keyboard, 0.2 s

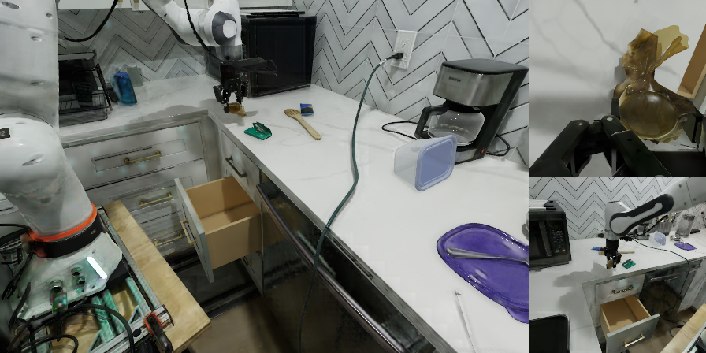R -124 347 971, -1 100 -1, -73 -1 -69, 56. Camera 404, -1 56 83, 100 1 0

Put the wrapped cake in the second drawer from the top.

> a15 f5 s20 i1 e3 l1 x1
